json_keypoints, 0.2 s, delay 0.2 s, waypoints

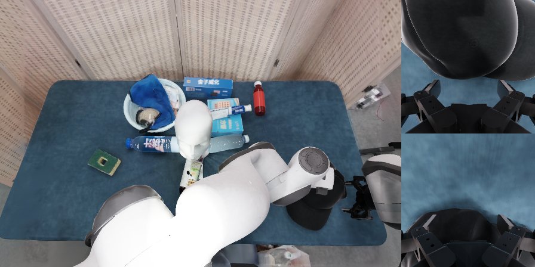R 361 -555 54, 14 16 -98, -97 23 -10, 84. L 408 -365 57, 4 -24 -97, -97 21 -9, 85. Camera 237 -16 865, 40 1 -92, 4 -100 1
{"right": {"points": [343.7, -574.8, 171.0, 411.5, -567.1, 59.3, 310.4, -543.2, 48.5]}, "left": {"points": [402.7, -335.3, 173.5, 356.5, -353.9, 52.4, 458.7, -375.4, 62.2]}}

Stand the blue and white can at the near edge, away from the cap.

{"right": {"points": [355.4, -578.9, 279.6, 414.6, -561.5, 164.1, 310.7, -570.7, 156.8]}, "left": {"points": [406.8, -287.4, 280.8, 358.6, -311.2, 161.4, 462.0, -327.5, 169.0]}}
